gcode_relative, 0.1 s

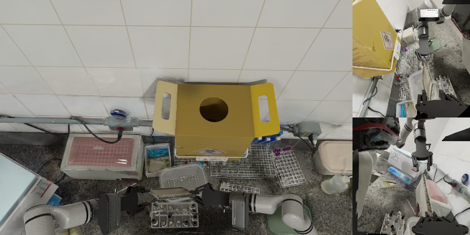R 260 -2 280, 17 91 -38, 91 1 42, 9. L 229 159 351, 33 -66 -67, -90 -1 -43, 37. Camera 71 39 1200, 48 3 -88, 4 -100 -1

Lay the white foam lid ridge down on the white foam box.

T1 G91 G1 X0.0 Y0.0 Z0.0 A0.0 B0.0 C0.0 S4.9
T2 G91 G1 X2.9 Y-5.7 Z-5.4 A0.0 B0.0 C0.0 S35.8
